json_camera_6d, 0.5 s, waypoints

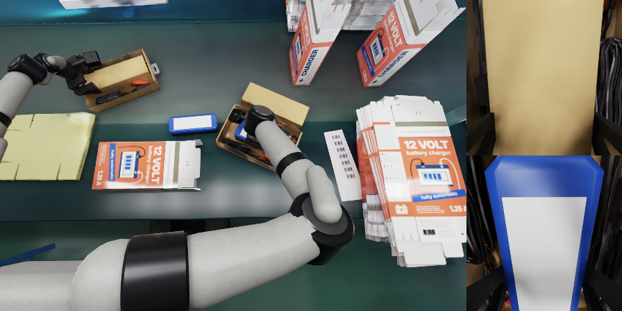R 92 -64 779, 2 28 96, 44 -87 24, 64. L -516 -272 825, 22 6 97, 39 91 -14, 79. Camera 788, -1 -26 -96
{"right": {"position": [0.092, -0.064, 0.779], "rotation": [-0.899, -0.414, 0.140, 0.437, -0.866, 0.242], "gripper": 0.064}, "left": {"position": [-0.516, -0.272, 0.825], "rotation": [0.892, -0.414, -0.182, 0.393, 0.908, -0.143], "gripper": 0.079}}

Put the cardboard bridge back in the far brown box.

{"right": {"position": [0.089, -0.062, 0.788], "rotation": [-0.905, -0.403, 0.135, 0.424, -0.873, 0.242], "gripper": 0.052}, "left": {"position": [-0.515, -0.270, 0.835], "rotation": [0.891, -0.416, -0.183, 0.393, 0.907, -0.149], "gripper": 0.069}}
